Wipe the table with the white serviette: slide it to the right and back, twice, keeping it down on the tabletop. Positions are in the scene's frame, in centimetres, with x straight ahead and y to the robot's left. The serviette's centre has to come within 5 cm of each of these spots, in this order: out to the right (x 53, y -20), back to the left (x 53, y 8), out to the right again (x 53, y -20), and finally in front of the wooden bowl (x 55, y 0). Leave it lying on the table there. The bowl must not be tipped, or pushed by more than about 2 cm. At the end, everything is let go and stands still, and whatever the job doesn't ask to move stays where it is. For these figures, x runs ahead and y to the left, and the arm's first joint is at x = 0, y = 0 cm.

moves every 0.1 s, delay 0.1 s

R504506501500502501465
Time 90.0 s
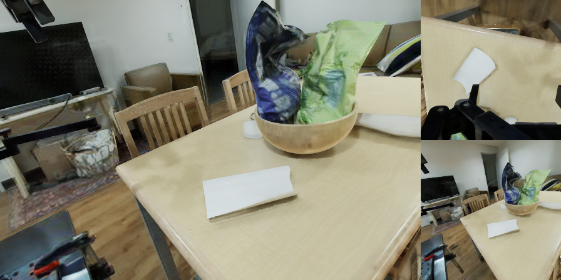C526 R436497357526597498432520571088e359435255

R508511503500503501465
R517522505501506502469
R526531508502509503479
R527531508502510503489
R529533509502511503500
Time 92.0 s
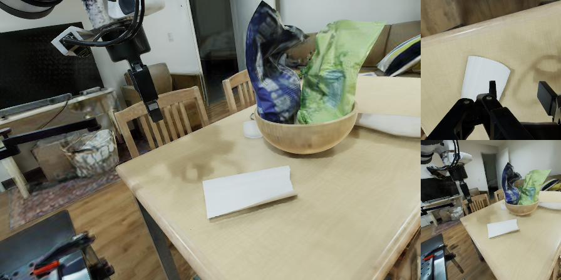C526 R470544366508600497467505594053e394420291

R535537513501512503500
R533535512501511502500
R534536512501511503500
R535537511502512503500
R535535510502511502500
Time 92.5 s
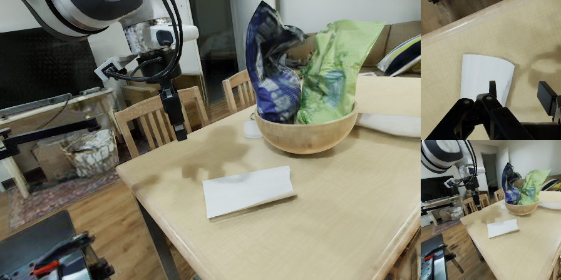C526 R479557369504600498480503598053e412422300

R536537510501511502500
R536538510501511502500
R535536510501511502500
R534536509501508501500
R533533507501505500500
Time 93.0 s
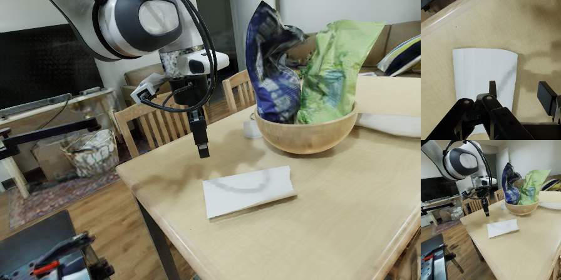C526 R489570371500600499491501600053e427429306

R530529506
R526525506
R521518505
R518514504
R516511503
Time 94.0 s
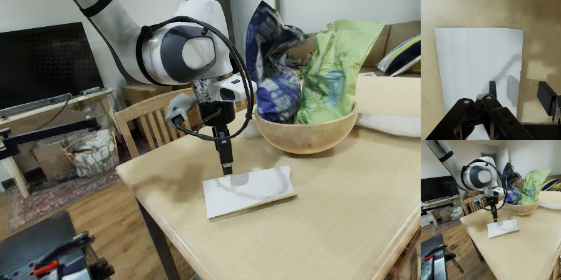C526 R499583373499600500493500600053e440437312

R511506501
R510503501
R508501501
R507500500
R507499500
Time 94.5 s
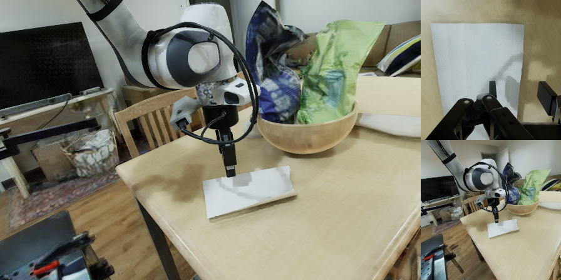C526 R500584373499600500493500600053e442439312

R507499499
R505500500
R503500500
hold
hold
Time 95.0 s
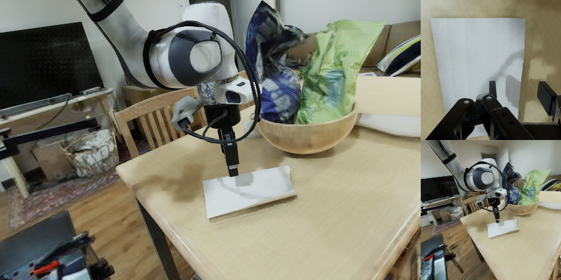C526 R502584373500600500494500600053e442439312

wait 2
R505505501
R510509501
R514515501
R515518501500499501500
R513518502
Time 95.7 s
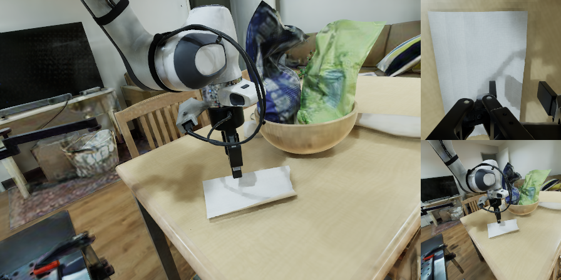C526 R505587373500600500495501600053e444441313

R511515503
R509512503
R507510502
R506509501
R506509501
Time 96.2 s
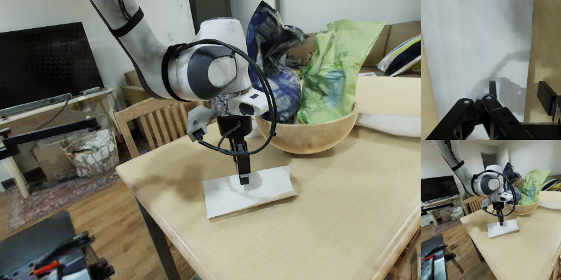C526 R508592373500600499495501600053e448445315

R505509501
R504507501
R503504501
R502501500
R501500500500497500500
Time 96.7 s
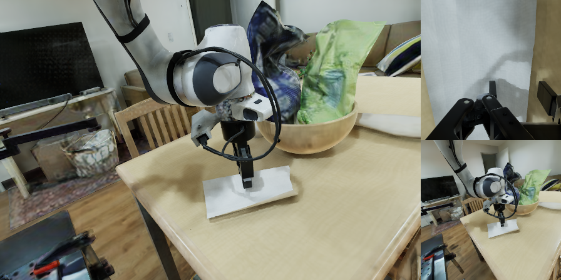C526 R509594373500600500495500600053e450447316

R501499500500497500500
hold
hold
R500500499500498500460
R500500499500499500460
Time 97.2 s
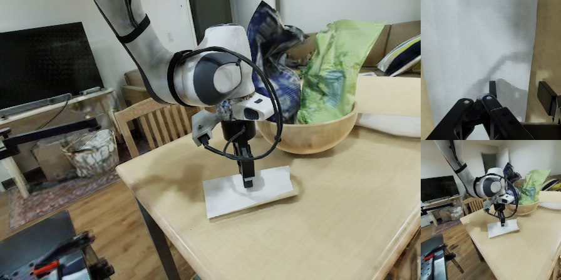C526 R509594374500600499493501600049e450447316

R499500500500499500460
R499499500500500500461
R499499500500500500472
R499499500500500500482
R499499500500500500492
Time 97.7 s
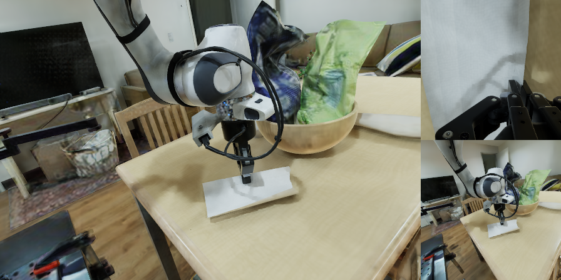C526 R509594374500600499492501600003e450447316

hold
hold
R503499494
R507499488
R514499476
R520499467
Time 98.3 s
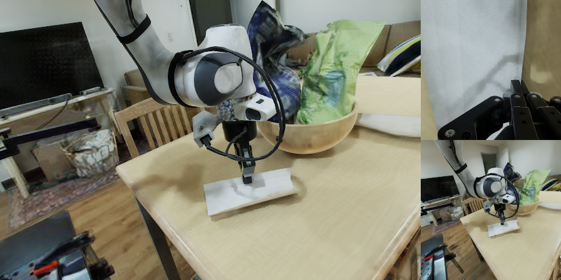C526 R511594371500600499492502600003e450447315

R518498469
R519498466
R519498464
R516497468
R517497465
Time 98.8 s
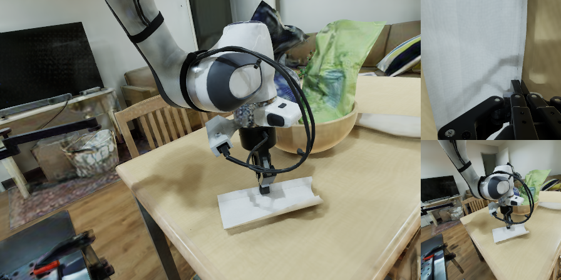C526 R520595358501600498492502600002e453447310

R518497464
R516497467
R518497466
R520497465
R517496472
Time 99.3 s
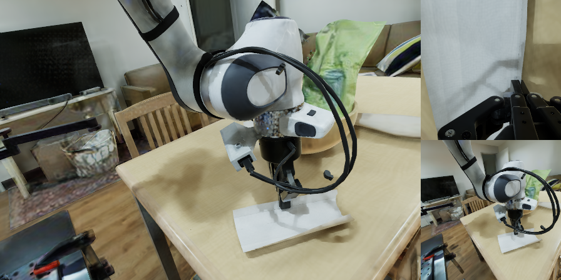C526 R527595344501600498492502600002e455447305

R514497477
R511498482
R501498497
R492499510
R481499524
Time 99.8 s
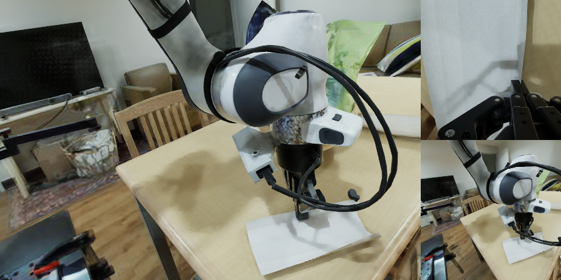C526 R531594338501600498492502600002e456447302

R472499535
R466499539502502502498
R463498540502504501498
R463496538501504501498
R464495535501504501498
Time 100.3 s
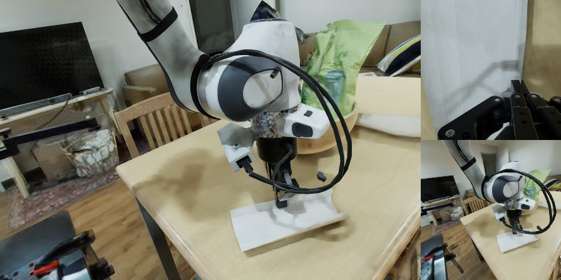C526 R522595352500600499489501599002e453447308

R464494535501504500498
R463493535501504500498
R463494535501504500498
R463494535500504500498
R463494535500504501498
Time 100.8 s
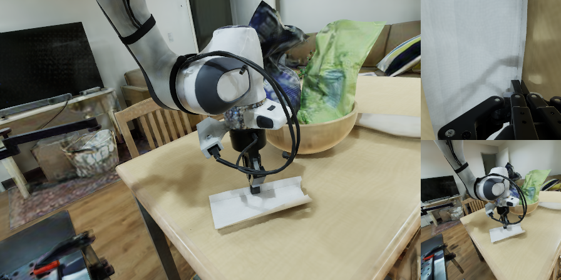C526 R510595366500600499489501599002e450446314

R464494534500504501498
R465494533500504501498
R464494533500504501498
R465494533500504501498
R464494534500504501498
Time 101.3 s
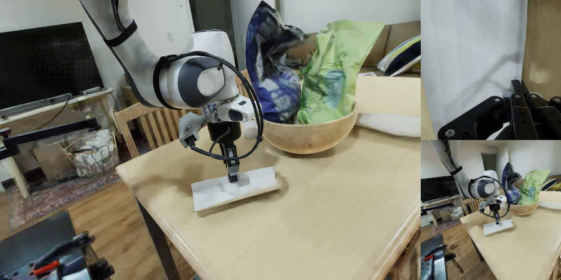C526 R499595380500600499489501599002e445446321

R465494535500504501498
R467494534500504501498
R472495530500504501498
R476496526500504501498
R490497509499504501498
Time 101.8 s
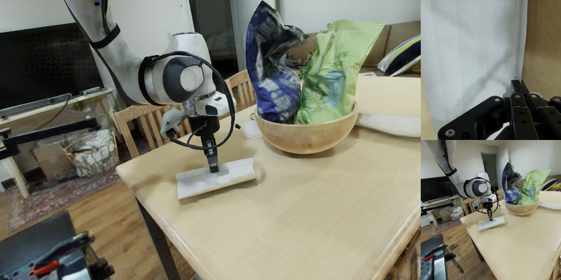C526 R488594393501600500489500599002e441446325

R502498494499504501498
R515498478499504501498
R524498467499504502498
R527498462499503502498
R527498458
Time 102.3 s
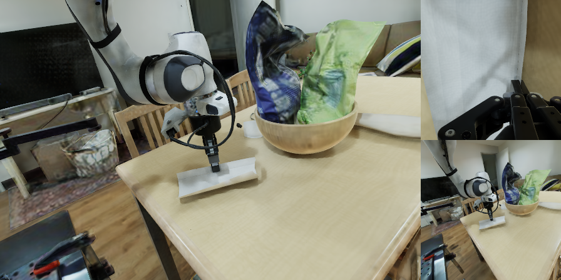C526 R493594388501600500492500600002e442446324

R525497458
R523497459
R523496460
R523495460
R522494461
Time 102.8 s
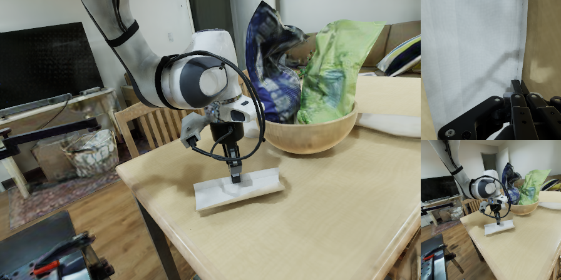C526 R505595373501600499492501600002e447446318

R523494461
R523494461
R523495461
R523495462
R524495462
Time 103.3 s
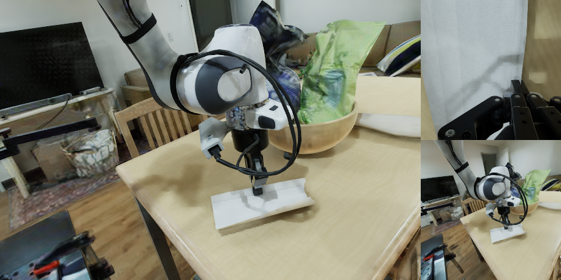C526 R516595358501600499492502600002e450446312

R525495464
R527495464
R527496464
R526498466
R522500471
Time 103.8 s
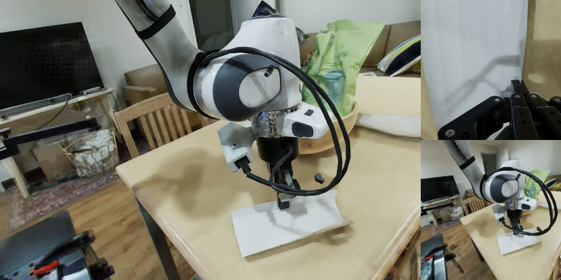C526 R527593344502600499492501600002e453446306

R519501476
R507503493
R496503508
R484503525
R475502537
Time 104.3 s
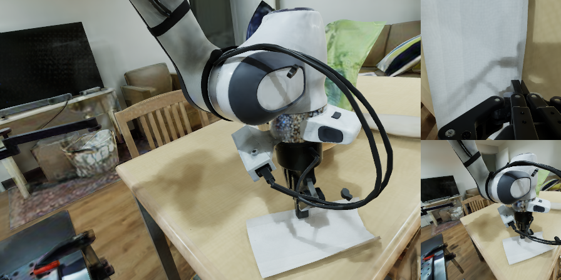C526 R531593339502600499491501600002e454447304

R472502540501502503498
R469502541501503502498
R468501540500504502498
R469501537500504502498
R468500538500504502498
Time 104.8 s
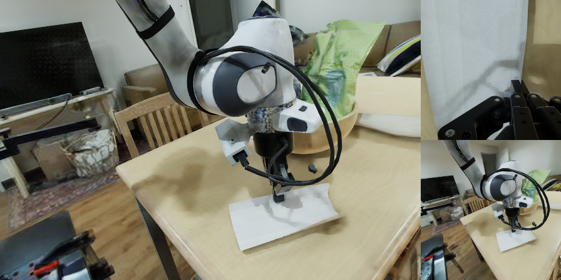C526 R522594355501600499489501599002e452447310

R468499538500504501498
R469499536500504501498
R469499535500504501498
R472498532500504501498
R475499527500504501498
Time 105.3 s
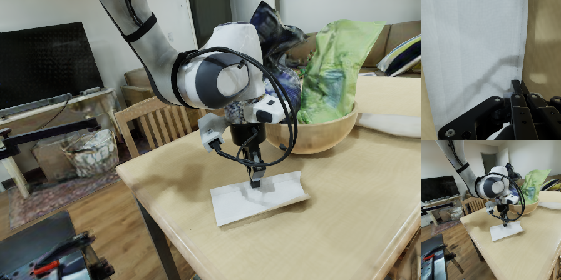C526 R512594370501600499489501599002e449447317

R479499522500504501498
R484499516500504501498
R487499513500504501498
R489499511500504501498
R490499510500504501498
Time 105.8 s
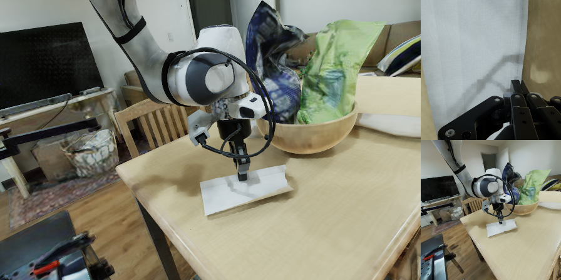C526 R507594376501600499490501599002e446447320

R490499510500504501498
R491499510500503501498
R491499510500503501498
R491499511500504501498
R493499509500504501498
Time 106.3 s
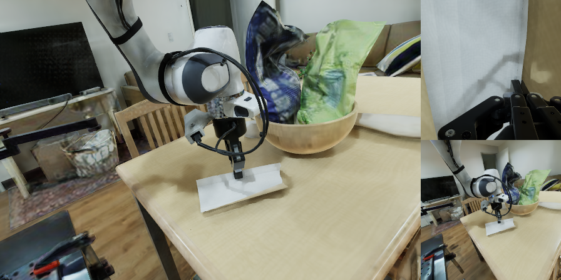C526 R505594379501600500490501599002e446447321

R494499507500504501498
R496499504500503502498
R497499503500503502498
R497499502500503502498
R497500502500503502498
R496500502500503502498
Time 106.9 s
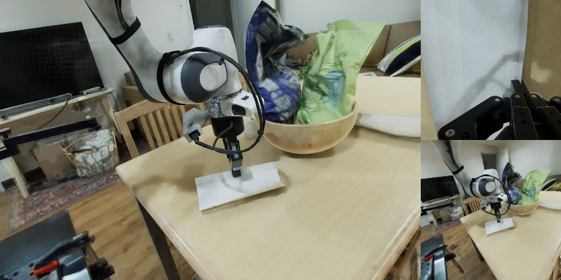C526 R504594381501600500490500600002e445447322

R497500501500503502498
hold
hold
hold
hold
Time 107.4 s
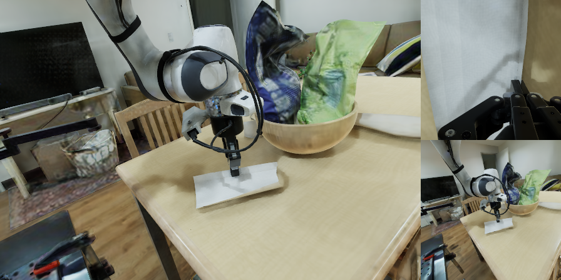C526 R503593381499600500493500600002e446447321

R500500500500500500540
R500500501500500500540
R500491501500499500540
R500483501500499499540
R499466500500499499540
